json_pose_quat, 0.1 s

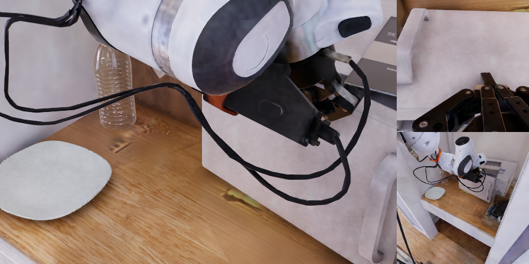R 712 -85 226, 49 -6 -87, 12 99 0, 0. Camera 117 -334 641, 66 48 -57, 59 -81 0
{"arm": {"position": [0.712, -0.085, 0.226], "rotation": [0.253, 0.059, 0.966, -0.014], "gripper": 0.000}}

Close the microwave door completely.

{"arm": {"position": [0.733, -0.091, 0.224], "rotation": [0.270, 0.050, 0.961, -0.014]}}
